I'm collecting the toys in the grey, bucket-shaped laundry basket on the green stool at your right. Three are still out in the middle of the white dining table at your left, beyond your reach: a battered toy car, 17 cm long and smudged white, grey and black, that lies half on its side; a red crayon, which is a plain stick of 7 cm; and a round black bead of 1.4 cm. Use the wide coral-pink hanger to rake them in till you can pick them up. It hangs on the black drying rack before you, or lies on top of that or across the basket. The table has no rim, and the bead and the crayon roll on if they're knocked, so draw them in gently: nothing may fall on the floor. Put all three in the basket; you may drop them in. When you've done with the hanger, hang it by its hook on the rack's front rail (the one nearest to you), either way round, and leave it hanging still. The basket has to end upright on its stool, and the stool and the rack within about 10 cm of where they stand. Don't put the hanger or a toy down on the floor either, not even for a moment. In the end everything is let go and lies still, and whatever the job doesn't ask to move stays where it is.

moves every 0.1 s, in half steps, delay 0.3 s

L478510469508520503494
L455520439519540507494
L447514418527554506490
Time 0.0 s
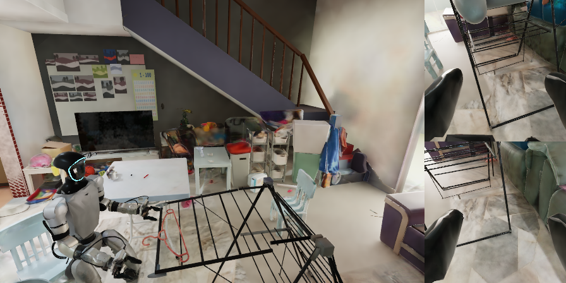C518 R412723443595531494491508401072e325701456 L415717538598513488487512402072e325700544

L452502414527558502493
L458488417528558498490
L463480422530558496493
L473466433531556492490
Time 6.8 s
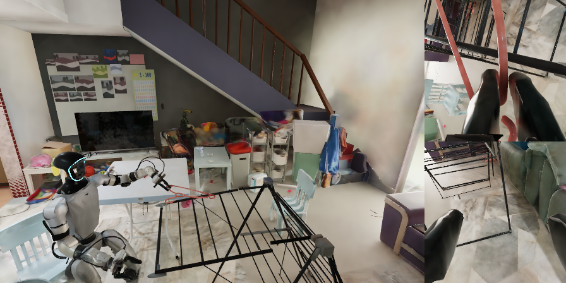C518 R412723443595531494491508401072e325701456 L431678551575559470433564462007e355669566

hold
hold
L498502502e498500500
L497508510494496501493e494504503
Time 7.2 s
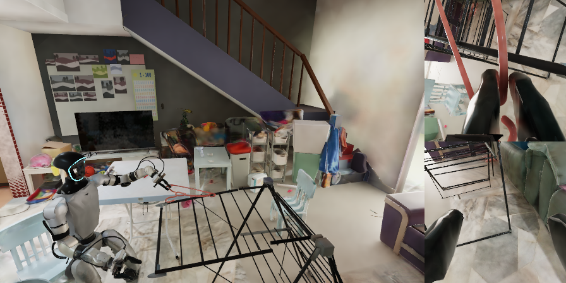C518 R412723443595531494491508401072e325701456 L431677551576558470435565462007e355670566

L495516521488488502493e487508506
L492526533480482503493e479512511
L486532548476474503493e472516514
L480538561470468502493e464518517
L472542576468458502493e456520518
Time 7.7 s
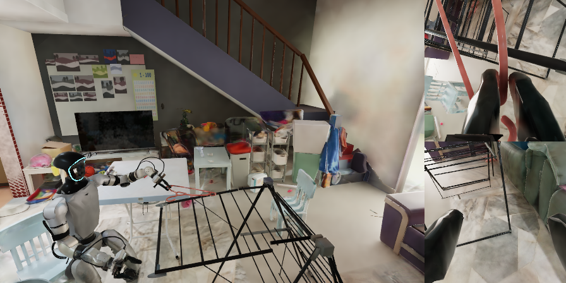C518 R412723443595531494491508401072e325701456 L430679553576558470435564458007e354670567

L464546590466452503493e450518521
L453548601468446504493e444514520
L439550613471440506493e438510520
L421552620475434507493e432504521
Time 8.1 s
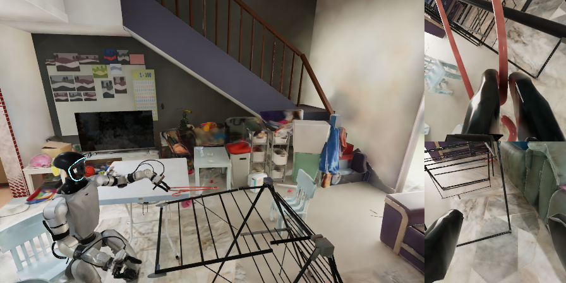C518 R412723443595531494491508401072e325701456 L426689566580556479446551434007e346674570

L404550624479430511493e428498520
L388546624484428512493e426490518
L375540622488428516493e427484516
L362532616492430517493e427476514
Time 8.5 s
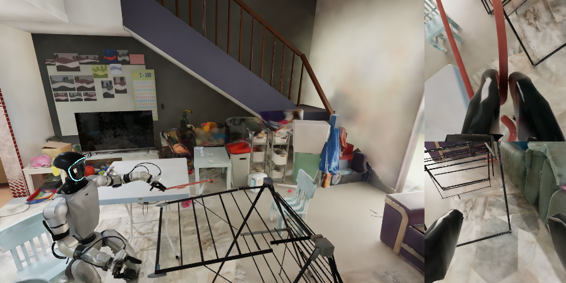C518 R412723443595531494491508401072e325701456 L413700586580560501473537411007e334676574

L351522607497432521493e431470509
L343512596503434524493e432464507
L344498582505440525493e440458504
L348488567508446527493e446454501
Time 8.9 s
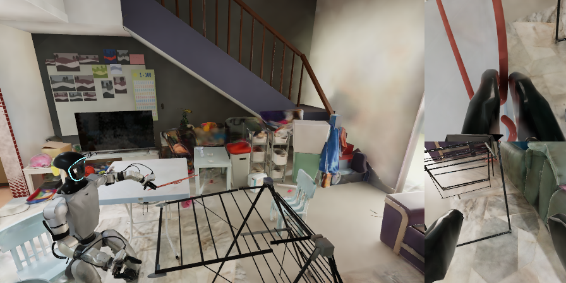C518 R412723443595531494491508401072e325701456 L390709607565570529510530405007e321673577

L354478554510450529493e452452500
L362470543512454531493e459450497
L373464533512460531493e465452497
L386460525512468529493e471454494
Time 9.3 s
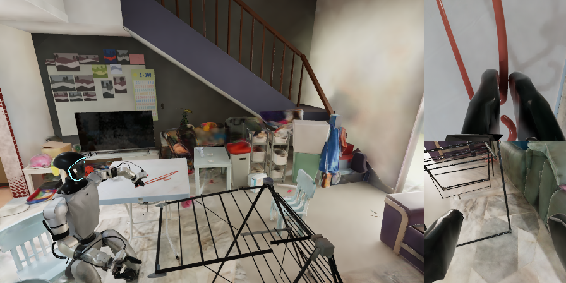C518 R412723443595531494491508401072e325701456 L363709621539577551537538415007e310666577

L399460518512472527493e475458493
L413462514511478525493e481462494
L431466509509482521493e485468494
L445472508508486517493e489476495
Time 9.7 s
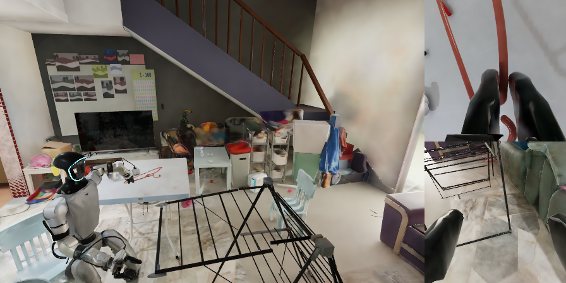C518 R412723443595531494491508401072e325701456 L342704626512578562546551427007e304658577

L460482505506490511493e494484497
L473490506503492508493e496490499
L479494507503494506493
L479496507503494504493
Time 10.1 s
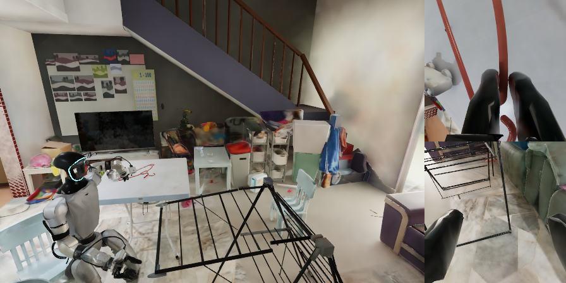C518 R412723443595531494491508401072e325701456 L333699627499576565546558433007e302653576

L479496509503494504493
L479496509503494504493
L485496506
L491498505
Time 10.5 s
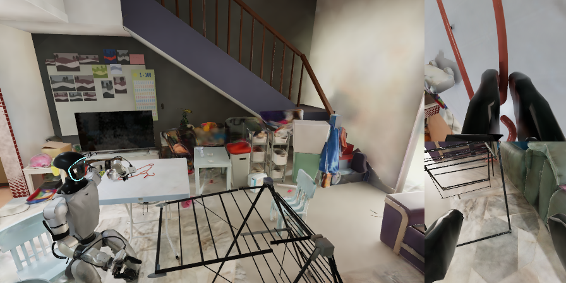C518 R412723443595531494491508401072e325701456 L332698626498575566545560434007e302652576

L494498503
L494498503
hold
hold
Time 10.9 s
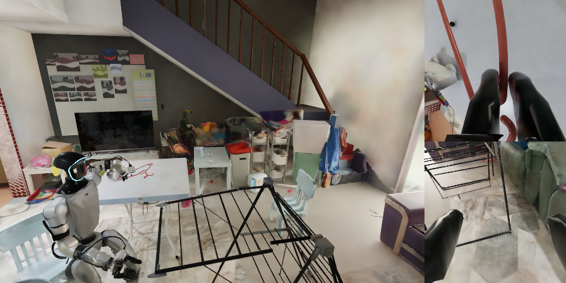C518 R412723443595531494491508401072e325701456 L330698627496575566546560435007e301652576

hold
hold
L502530502
L503560504
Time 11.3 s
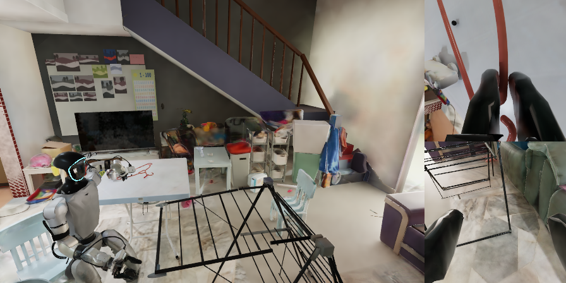C518 R412723443595531494491508401072e325701456 L330698627495574567546561435007e301652576

L501584504500498500493
L495588505
L495586505
L495584505502500502493
L494568503
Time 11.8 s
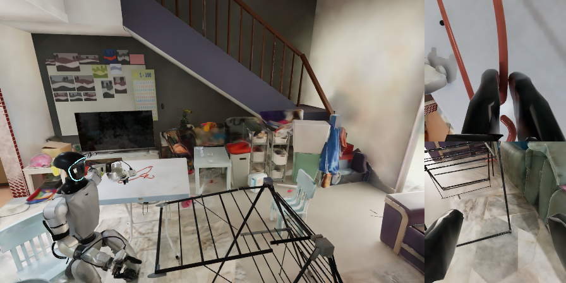C518 R412723443595531494491508401072e325701456 L331707628496575566548560435007e302657576

L494552503
L495530491
L495520478
L495512460
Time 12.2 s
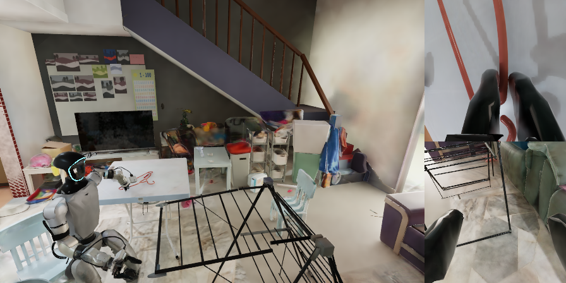C518 R412723443595531494491508401072e325701456 L330721628496574567549560437007e304665576

L493508450496506503493
L492504445496506501493
L494504440496508499493
L491504435496510499493
